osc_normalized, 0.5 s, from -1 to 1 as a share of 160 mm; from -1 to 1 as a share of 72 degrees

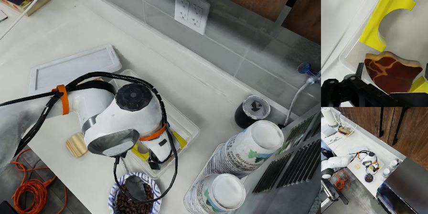R 731 -405 11, 8 -14 -99, 86 52 -1, 88. Camera 577 -527 707, 35 29 -89, 63 -78 0

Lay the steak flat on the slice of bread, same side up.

[-0.001, 0.002, -0.060, 0.000, 0.000, 0.000, -0.99]
